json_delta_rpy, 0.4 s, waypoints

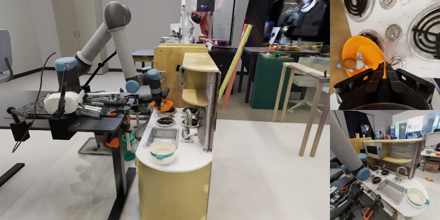R 501 237 58, 6 38 -92, -16 -91 -38, 5. Camera 719 -1146 601, -12 92 -37, 99 13 0

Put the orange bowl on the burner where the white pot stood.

{"arm": {"position": {"x": -0.9, "y": -0.2, "z": 39.9}, "rotation": {"roll": -0.5, "pitch": -0.5, "yaw": 0.0}, "grip": 0.00}}
